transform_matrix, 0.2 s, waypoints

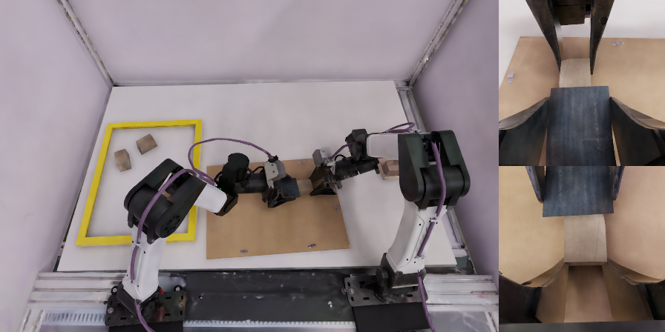R 307 -170 21, -7 88 -46, 100 7 0, 38. L 296 -98 51, 6 -98 -19, -100 -5 -2, 65. Camera -98 30 856, 51 -1 -86, -7 -100 -3
right matrix: -0.032 0.997 -0.065 0.307 0.463 0.073 0.883 -0.170 0.886 -0.002 -0.464 0.021; gripper: 0.038
left matrix: -0.013 -0.998 0.058 0.296 -0.189 -0.054 -0.980 -0.098 0.982 -0.023 -0.188 0.051; gripper: 0.065

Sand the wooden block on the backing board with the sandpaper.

right matrix: -0.021 0.998 -0.061 0.307 0.475 0.064 0.878 -0.173 0.880 -0.010 -0.475 0.021; gripper: 0.000
left matrix: 0.052 -0.994 0.096 0.296 -0.258 -0.106 -0.960 -0.119 0.965 0.025 -0.262 0.028; gripper: 0.024
